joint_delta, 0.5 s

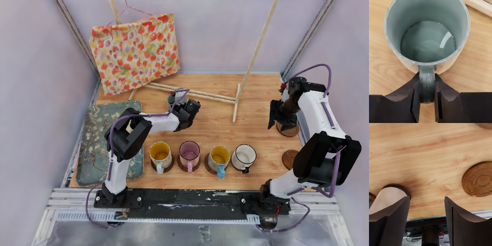R joints -12 91 79 -66 -1 1, 285 -365 153, 20 -3 -98, -22 -98 -2, 50. L joints -42 119 73 -1 -48 -38, 429 66 58, 83 25 -49, 28 -96 -1, 17. Camera -117 12 856, 51 2 -86, 2 -100 -2

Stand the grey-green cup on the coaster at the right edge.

R589613716281506611501 L500454557378501498483
